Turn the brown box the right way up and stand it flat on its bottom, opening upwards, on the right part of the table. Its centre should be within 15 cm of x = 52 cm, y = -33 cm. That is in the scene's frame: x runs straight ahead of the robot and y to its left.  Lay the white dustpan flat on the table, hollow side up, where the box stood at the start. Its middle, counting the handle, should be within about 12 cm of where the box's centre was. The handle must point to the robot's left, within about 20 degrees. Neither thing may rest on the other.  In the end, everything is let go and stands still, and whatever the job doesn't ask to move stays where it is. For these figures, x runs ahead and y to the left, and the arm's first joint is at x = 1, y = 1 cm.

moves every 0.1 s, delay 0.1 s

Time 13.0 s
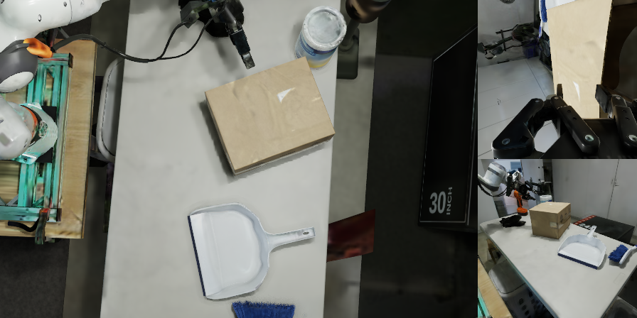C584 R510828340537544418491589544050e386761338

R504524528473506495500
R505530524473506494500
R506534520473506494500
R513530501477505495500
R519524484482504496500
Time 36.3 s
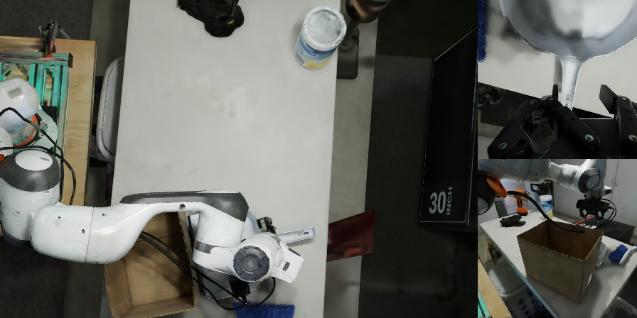C584 R526859233521598507474499597060e396786260

R515507496499507497500
R512506495499505497500
R510504494499503498500
R509502493499502498500
R508502493499501498500
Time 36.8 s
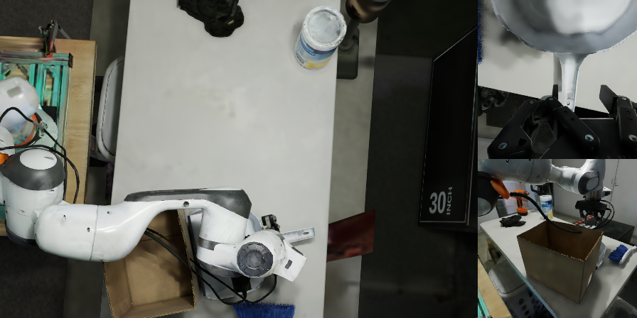C584 R528861234522597506479499598060e398787261

R507502493
R507502494
R506502495
R505501497
R504501499
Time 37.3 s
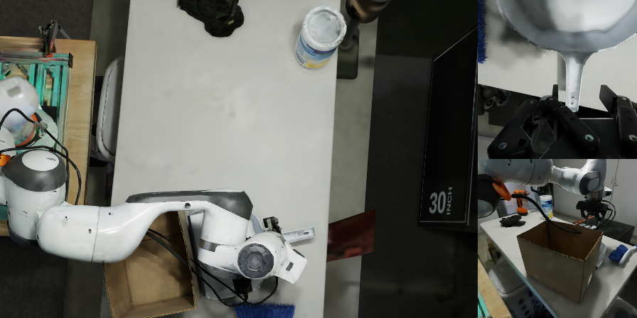C584 R529861233522597505480500598060e398788260

R502500500
hold
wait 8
R502512502
R505526504
R507536505
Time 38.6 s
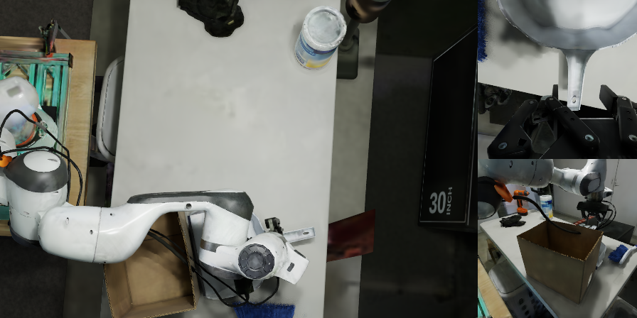C584 R530862232523597505480500598060e399789260

R508541505
R507539504
R504527502
R503520501
R503516499
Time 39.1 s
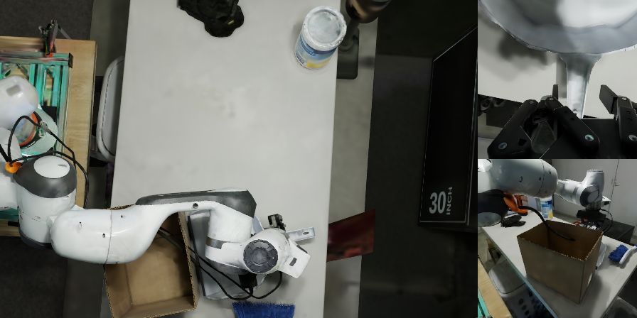C584 R533874234523597506479499598060e402795259

R502514499
R503515499
R503514499
R503514499
R503514498
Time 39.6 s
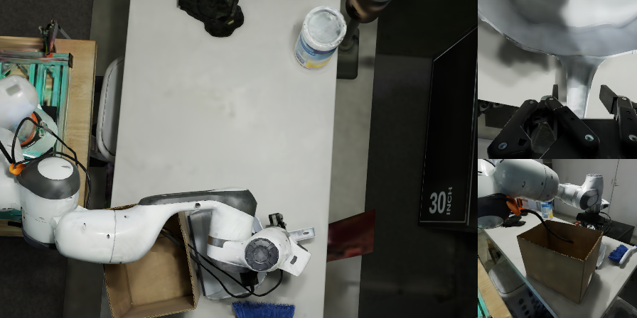C584 R534878235523597506479499598060e403796258

R503513498
R502510498
R502507497
R502504497
R501503496
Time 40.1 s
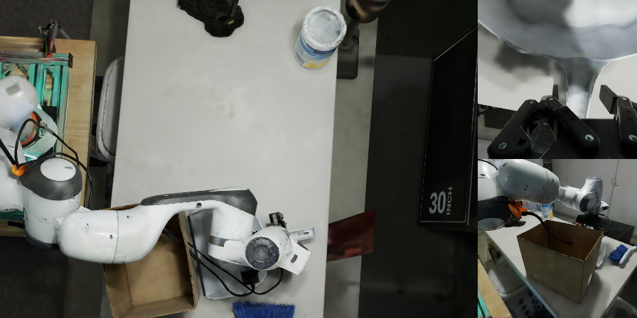C584 R534881235523597506479499598060e403798258

R501503496
R501503496
R501503497
R501502498
hold
hold
